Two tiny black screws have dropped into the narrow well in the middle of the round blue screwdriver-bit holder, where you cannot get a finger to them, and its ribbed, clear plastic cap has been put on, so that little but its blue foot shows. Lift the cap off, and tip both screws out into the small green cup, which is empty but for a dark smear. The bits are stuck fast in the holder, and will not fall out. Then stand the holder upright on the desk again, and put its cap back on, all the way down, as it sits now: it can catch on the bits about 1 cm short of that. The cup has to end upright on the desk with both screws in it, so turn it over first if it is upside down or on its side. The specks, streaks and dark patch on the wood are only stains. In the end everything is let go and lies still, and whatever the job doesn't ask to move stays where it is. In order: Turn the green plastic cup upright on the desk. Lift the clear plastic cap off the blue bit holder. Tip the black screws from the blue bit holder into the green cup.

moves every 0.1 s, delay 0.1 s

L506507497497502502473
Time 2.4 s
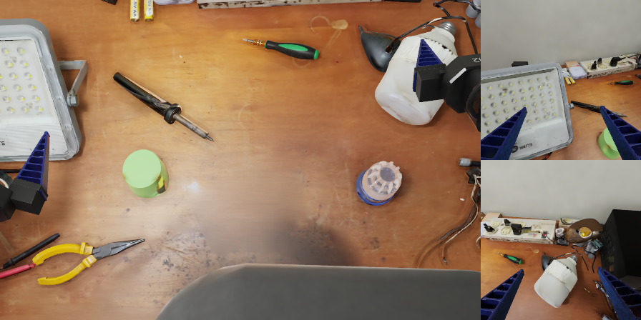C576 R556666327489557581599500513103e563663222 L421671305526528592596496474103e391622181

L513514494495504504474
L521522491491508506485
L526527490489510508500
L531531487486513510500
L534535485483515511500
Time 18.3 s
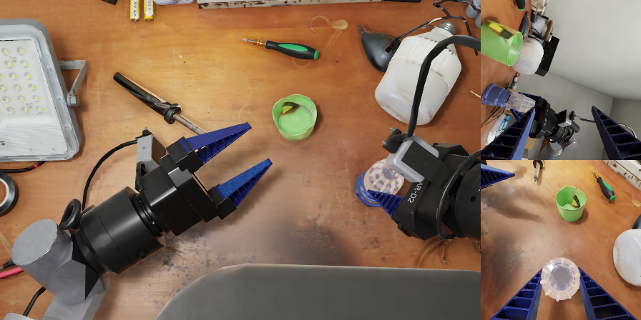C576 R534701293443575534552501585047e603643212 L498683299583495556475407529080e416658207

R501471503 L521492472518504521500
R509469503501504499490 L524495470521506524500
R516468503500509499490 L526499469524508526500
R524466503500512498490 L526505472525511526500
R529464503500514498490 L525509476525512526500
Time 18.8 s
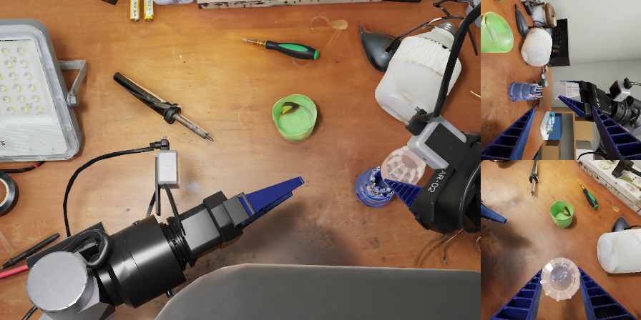C576 R540686294448576540562501578047e607639212 L509684285587514548522403489080e409654205

R524471503500512498490 L523513484526514525500
R517479502500509498490 L523515486526516523500e502504520
R508489501501504499490 L520521494527516522500e515512511
R503495501e498502498 L518524499526515521500
L514527506528516519500
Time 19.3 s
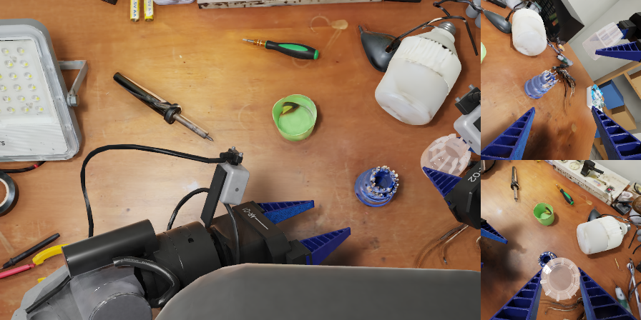C576 R548677294456577546572500570047e610635210 L520694280587533536549439438080e406654217

R500498502 L514526509528517517500
R500498502 L510526514526515515500
R500498501 L509522514523513512500
L506519514519510510500
L504516514516509508500
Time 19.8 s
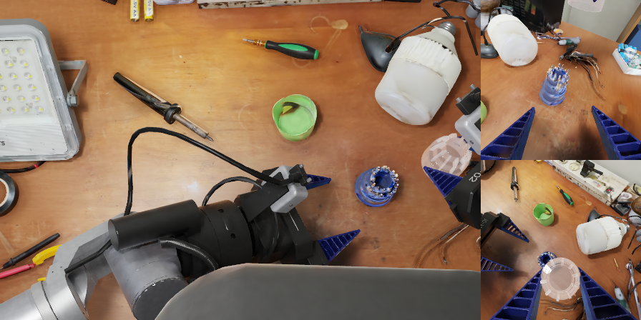C576 R548677295456577546572500570047e609636210 L524706286586540530539486409080e410655231

L504511511512507505500
L502509509509505504500
L501505503504502502500
L500502501
hold
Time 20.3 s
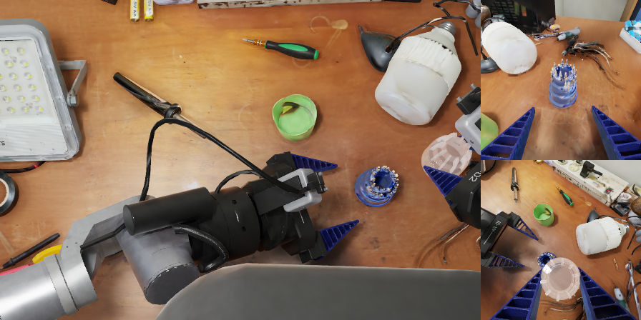C576 R548677295455577546572500570047e609636210 L526709290586541529532500405080e413654239

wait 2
L508505502
L517508505
L524509507
L525511508
L522511508501500500481
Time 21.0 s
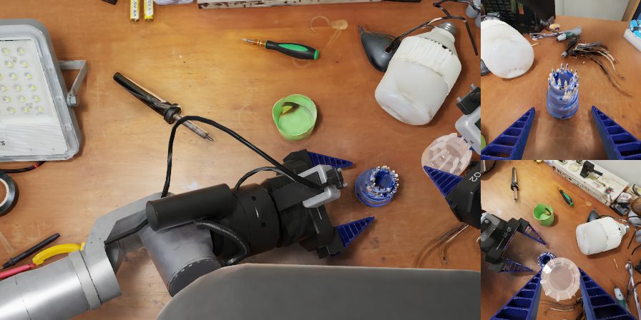C576 R548677295455577546572500570047e609636210 L534713292586541529532499405080e419656241

L519510507500500500481
L511505504500500500460
L504501501501501500460
L500500500500500500460
L499500501500500501460
